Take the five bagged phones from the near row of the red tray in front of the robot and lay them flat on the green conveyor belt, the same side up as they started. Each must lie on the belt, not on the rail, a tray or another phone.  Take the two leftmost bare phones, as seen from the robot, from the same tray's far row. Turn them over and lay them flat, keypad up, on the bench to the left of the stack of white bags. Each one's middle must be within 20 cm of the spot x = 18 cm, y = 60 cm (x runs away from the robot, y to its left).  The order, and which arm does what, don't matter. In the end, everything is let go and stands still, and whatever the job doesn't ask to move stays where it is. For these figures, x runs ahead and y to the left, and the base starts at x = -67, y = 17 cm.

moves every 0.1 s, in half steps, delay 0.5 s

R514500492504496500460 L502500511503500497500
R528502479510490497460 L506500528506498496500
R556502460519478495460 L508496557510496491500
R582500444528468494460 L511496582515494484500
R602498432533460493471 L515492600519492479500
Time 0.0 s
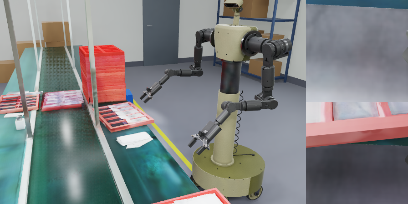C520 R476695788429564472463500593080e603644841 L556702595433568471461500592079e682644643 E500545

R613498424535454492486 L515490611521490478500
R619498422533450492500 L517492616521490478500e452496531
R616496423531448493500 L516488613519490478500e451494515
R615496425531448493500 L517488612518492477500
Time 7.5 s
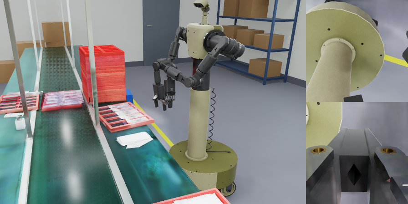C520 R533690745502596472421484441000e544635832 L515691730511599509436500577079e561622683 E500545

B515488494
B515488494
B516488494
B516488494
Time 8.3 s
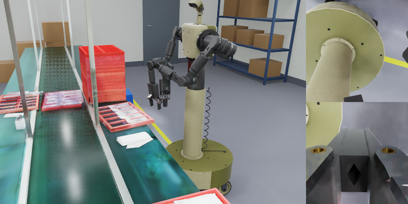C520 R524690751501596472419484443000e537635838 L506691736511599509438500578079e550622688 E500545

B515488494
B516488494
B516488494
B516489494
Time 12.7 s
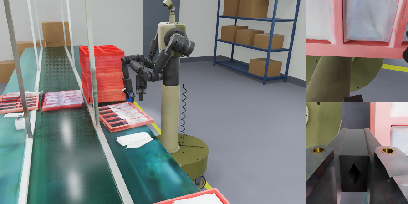C520 R475690786498596472413484454000e499635871 L455691774512599507449500586079e493622721 E500545

B516488494
B516488494
B516488494
B516488494
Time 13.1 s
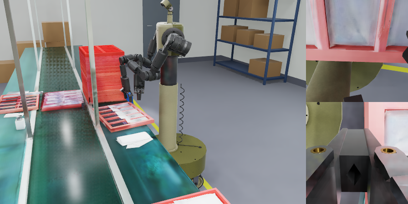C520 R470690789497596472412484455000e496635874 L450691777512599507450500586079e488622724 E500545

B512492496
B508495498
hold
hold
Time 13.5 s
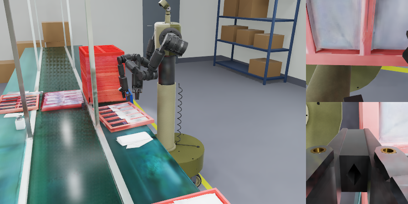C520 R466690793497596472411484456000e493635877 L446691781512599507451500587079e483622727 E500545

hold
hold
B504500494
B507501488
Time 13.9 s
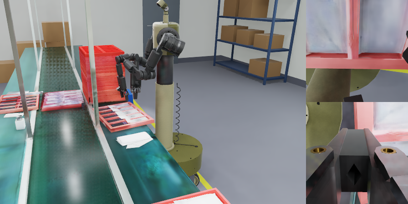C520 R463690796497596472411484457000e490635880 L443691784512599507451500587079e479622730 E500545

B509501484
B511502481
B511502480
B511502480
B511502479
B511502479
B512502479
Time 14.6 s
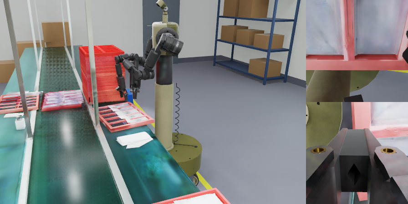C520 R462690797496596472410484459000e490635880 L441691786513599507453500588079e476622731 E500545

B509502485
B506501491
hold
hold
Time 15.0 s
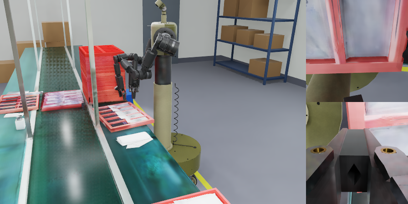C520 R459690799495596472409484462000e491635881 L438691788513599506457500590079e471622732 E500545

hold
hold
hold
R498504498 L498504500500498502500
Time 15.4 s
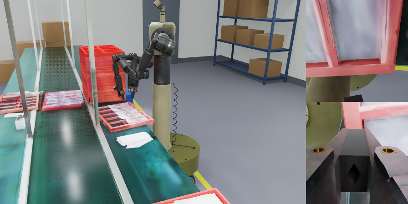C520 R457690800494596472408484465000e491635882 L435691791513599506459500591079e467622734 E500545

R494508496 L498510498
R486514494500496500500 L498524498500496500500e485498482
R480520493500494500500 L496534496498494500500e483496479
R478526491500494498500 L496542496500496500500
R474530489500494498500 L496546498500494500500
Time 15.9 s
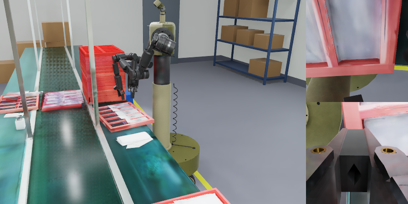C520 R456691801494596472408485465000e491635882 L435691791513599506459500591079e466622733 E500545

R478526491500496500500e478490501 L498540498500494500500
R484520493500496502500e480490505 L500532500500496500500
R488514496 L502522500
R494510498 L500512500500498500500e492498490
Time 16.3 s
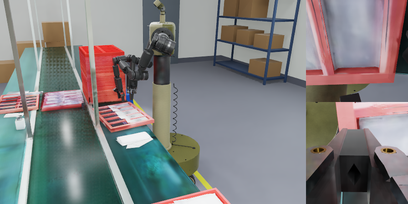C520 R454695799496596472409485461000e489634881 L434696791512599506456499590079e465622731 E500545

R500500500 L500500500 B500500500
R500500500 L500500500 B500500500
R496508504
R498504502
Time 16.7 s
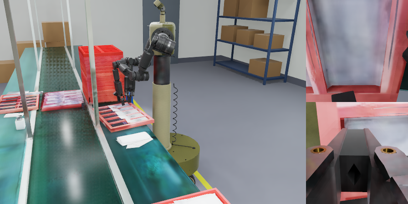C520 R450699797496596472411484458000e486632881 L434704791512599507453500588079e466624730 E500545

hold
hold
R500500498
R498502496504500502500
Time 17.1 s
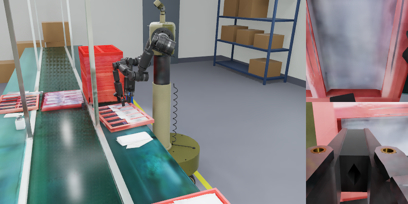C520 R449699797496596472411484458000e486632880 L434705791512599507452500588079e465623729 E500545

R498502496
R498502496504500502500
hold
hold
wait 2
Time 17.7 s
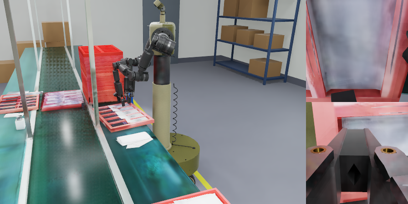C520 R449700796496596473411485458000e486632880 L434705791512599507452500588079e465623729 E500545

R502506500 L500500498
R504514502 L502500498
R508516504 L502500498
R512512506 L502500496
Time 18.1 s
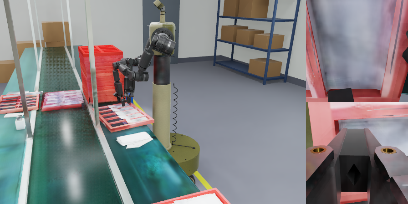C520 R449700796495597474411485458000e486631878 L434705791512599507452500588079e465623729 E500545

R512510508 L502504498
R512508508 L502510500
R514506508e497502516 L500510500
R514506508e495502518 L500508500
R502504502 L500508498
R492504496 L500510498
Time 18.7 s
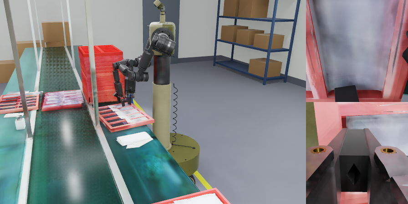C520 R450703797495597475411485458000e487632880 L434705790512599507452500588079e465624728 E500545

R492504496 L500506500
R492502494
R492500494
R492500496
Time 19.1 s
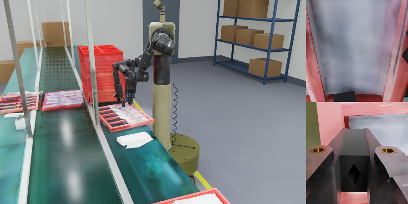C520 R451703797493596474411482458000e487633882 L434707791512599507452499588079e465624728 E500545

R492500496
R492498494
R490498494e484492503
R490500494e484492505
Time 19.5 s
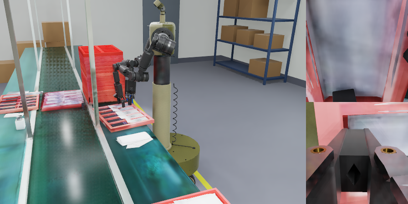C520 R451704797495597475411485458000e486632881 L434707791512599507452499588080e466624729 E500545

R490500496
R492498496
R494496496
R496496498
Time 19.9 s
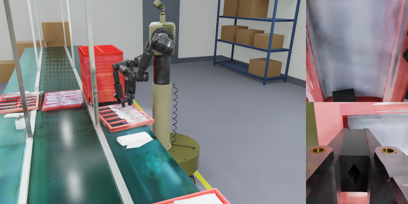C520 R450704797496597475410486458000e485631880 L434707791512599507452500588080e465624729 E500545

R496494500
R496492500
R498492500
R498492498e486494506
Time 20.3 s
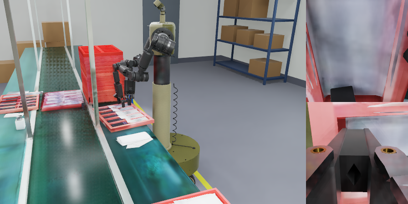C520 R450704796496597475410486458000e483630880 L434707791512599507452500588080e465624729 E500545

R498490498e484492507
R496488500
R496488500
R496488498
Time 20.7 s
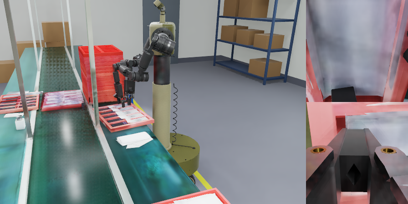C520 R449704796497597476410486458000e483630880 L434707791512599507452500588080e465624729 E500545

R496490498
R496490498
R496488498
R496488498
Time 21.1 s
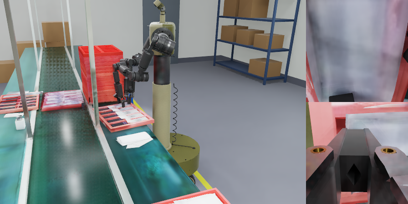C520 R449701796497597476410486458000e480629881 L434707791512599507452500588080e465624729 E500545

R496488498
R494488498e484490505
R494488498e482490505
R494488498
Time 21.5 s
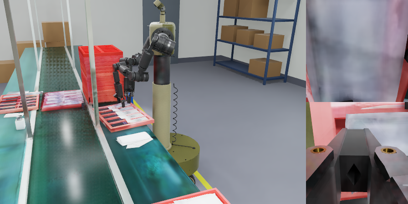C520 R449699796497597476410486458000e480628880 L434707791512599507452500588080e465624729 E500545

R494488498 L500496500500500500491
R494488498 L502492500500500500491
R494494498 L502492500500500500484
L500492500500500500490
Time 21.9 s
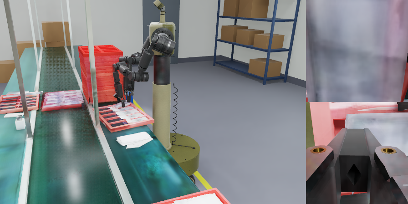C520 R449697796497597476410487458000e478627880 L434707791512599507452500588080e465624729 E500545

L500492500500500500490
L500494500500500500494
L500494500500500500490
Re488494506 L500496500500500500492
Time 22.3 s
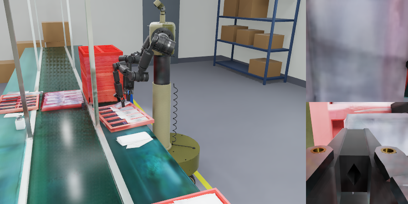C520 R448694796497597476410486458000e476626880 L434706791511599507452499588071e465624729 E500545

Re488492508 L502498500500500500484
L502498500502500500486
L500498500500500500491
L500500500500500500491
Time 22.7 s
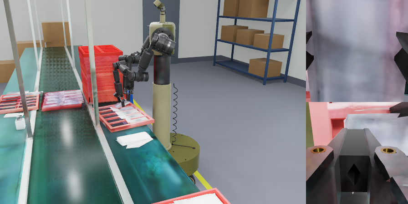C520 R448694796497597476410486458000e476625880 L434705790512599506452500588061e465624729 E500545

L500500498500500500491
hold
R514498508
R531494517
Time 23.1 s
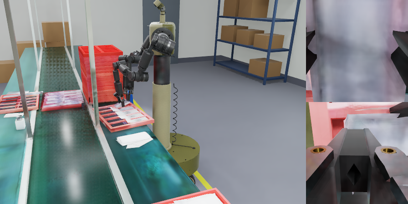C520 R448694796497597476410486458000e475625881 L434705790512599507452500588059e465624729 E500545

R539492523 L502496502
R545494526 L502492502
R533496521 L502484500
R518500513 L502476502
R508500506 L502470500
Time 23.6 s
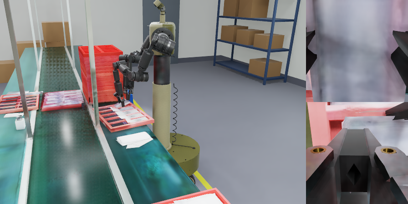C520 R448693796495597475411484458000e475625882 L434705790512599507452500588059e465624728 E500545

L502468498
L507458470
L512446442
L521470405e509530422
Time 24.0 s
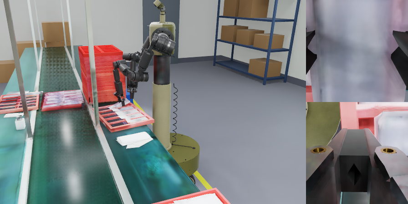C520 R456691800495597475411484458000e478628887 L435703790512599506452500588059e465624728 E500545

L528494381e524540399
L529502371
L527504371
L530504373
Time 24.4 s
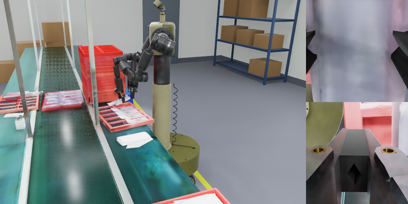C520 R456691801495597475411484458000e478628887 L436693787512599507453500588059e465625725 E500545

L530502373e555522410
L530502373e561518418
L530504373498500494490
Re504464510 L517502427500500500490
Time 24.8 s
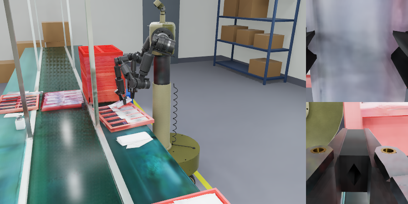C520 R456691801495597475411484458000e478628887 L442691762511599507452500588059e470632705 E500545

R502496500e500470508 L520494429e635528703
L528494391e630508868
R500508500 L589508343498490488490e597466807
R500510500 L645520314495490476490e550446717
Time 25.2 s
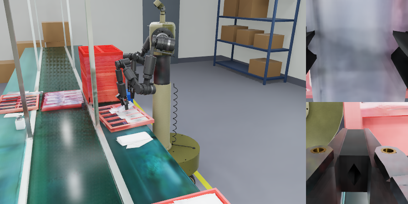C520 R456691801495597475411484458000e478628887 L448691735513599506453500588059e482636690 E500545

R502506500 L623534322495496476490e515468596
R500508500 L559536344498498486490e482498491
R500514500 L445518406496498506490
R500510500 L392512429494506512490
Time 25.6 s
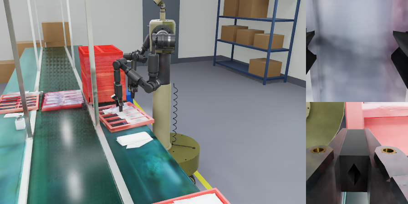C520 R457690800495597475411484458000e478624888 L437688721500600508456493590058e495637705 E500545

R500506500 L386514435496506512490
L386514435496506514490e450490425
L384512435494508514490e452486425
L388512433492508512490
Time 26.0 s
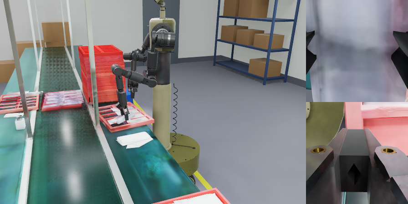C520 R457690800495597475411485458000e479622888 L449692689508600505454499589058e497632719 E500545

L388512433494506514490
L386512435494506514490
L388512437494506512490
L390512437494506510490
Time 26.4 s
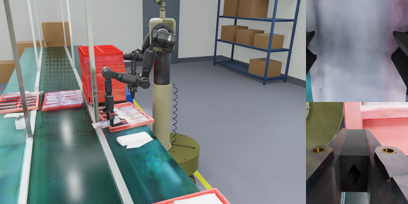C520 R457691800495597475411484458000e479622888 L424695675498600501459498591058e485630705 E500545

L410526449494506510490
L431542460496504510490
L461550477498502506490
L486550492
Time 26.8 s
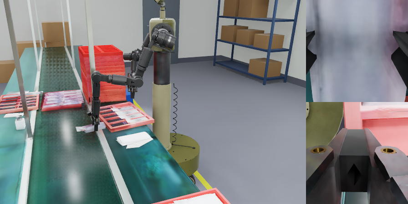C520 R457691800495597475411484458000e479622888 L400698661489599497463499593058e474623692 E500545

L496538498
L498524500
L498510500
hold
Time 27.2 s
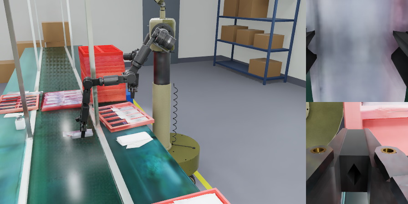C520 R457691800495597475411484458000e479622888 L383706651482598494467499594059e464614684 E500545

hold
hold
L500502500500500500518
L500502500500500500518
